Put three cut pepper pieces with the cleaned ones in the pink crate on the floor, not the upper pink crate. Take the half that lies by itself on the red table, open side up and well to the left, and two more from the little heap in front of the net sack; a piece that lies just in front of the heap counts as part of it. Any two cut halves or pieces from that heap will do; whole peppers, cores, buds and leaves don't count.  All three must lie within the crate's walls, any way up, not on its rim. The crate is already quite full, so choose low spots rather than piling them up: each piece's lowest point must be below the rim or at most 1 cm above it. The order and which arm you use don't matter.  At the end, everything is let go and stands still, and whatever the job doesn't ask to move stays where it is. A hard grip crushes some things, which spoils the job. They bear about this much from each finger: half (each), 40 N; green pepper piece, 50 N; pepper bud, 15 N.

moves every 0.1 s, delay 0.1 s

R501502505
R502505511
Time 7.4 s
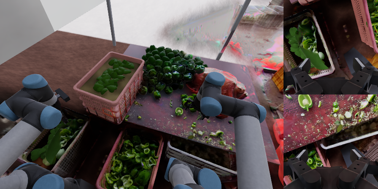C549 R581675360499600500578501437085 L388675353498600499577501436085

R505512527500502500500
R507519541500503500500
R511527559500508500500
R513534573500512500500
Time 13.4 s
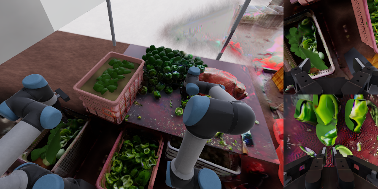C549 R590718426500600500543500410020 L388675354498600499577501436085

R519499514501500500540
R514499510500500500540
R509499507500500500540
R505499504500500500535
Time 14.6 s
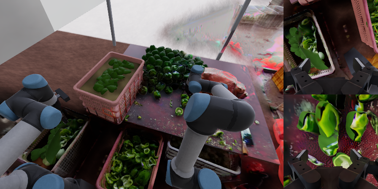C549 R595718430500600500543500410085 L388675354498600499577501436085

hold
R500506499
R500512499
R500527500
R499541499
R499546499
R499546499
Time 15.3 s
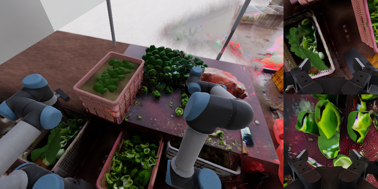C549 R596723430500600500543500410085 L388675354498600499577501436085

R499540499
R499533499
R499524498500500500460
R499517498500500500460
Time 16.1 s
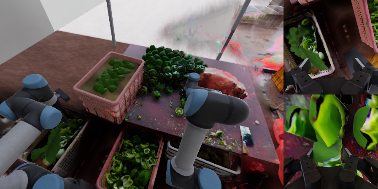C549 R596735430500600500543500410057 L388675354498600499577501436085

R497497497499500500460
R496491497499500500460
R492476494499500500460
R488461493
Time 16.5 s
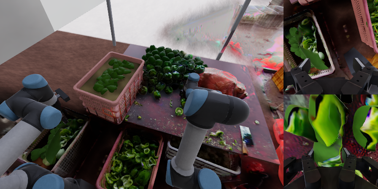C549 R595735430500600500543500410052 L388675354498600499577501436085

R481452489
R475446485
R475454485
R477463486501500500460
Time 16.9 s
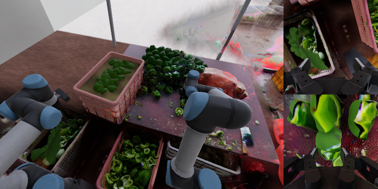C549 R591726427500600499543499410042 L388675354498600499577501436085

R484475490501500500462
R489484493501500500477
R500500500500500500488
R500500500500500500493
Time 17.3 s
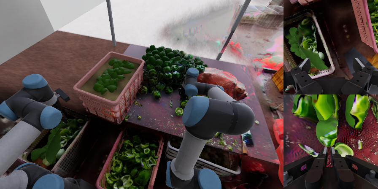C549 R587720424500600500543500410008 L388675354498600499577501436085

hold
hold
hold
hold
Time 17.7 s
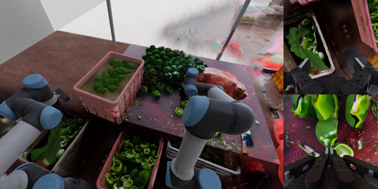C549 R587720424500600500543500410001 L388675354498600499577501436085

R499500501502500494540
R498501501504501489540
R495504502508501478540
R493506502512501469540
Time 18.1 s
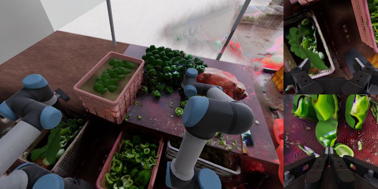C549 R587720424504600501543499410007 L388675354498600499577501436085

R491507503515502461540
R489507503517502456540
R489507503517502457540
R489506502516502459540
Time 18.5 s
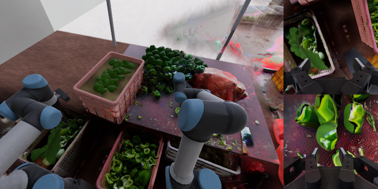C549 R586722425533594510541495409045 L388675354498600499577501436085

R490504501513501468536
R492503501510501475522
R494502500506501484507
R496501500504501490500
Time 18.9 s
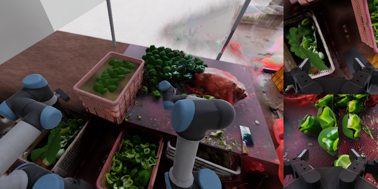C549 R584724426559578519539494408083 L388675353498600499577501436085

R497501500502500495500
hold
hold
hold
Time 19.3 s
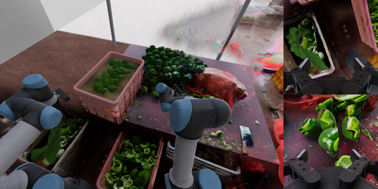C549 R583724426564574521538493408085 L388675353498600499577501436085

hold
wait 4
R505504501
R509507503
R519518506
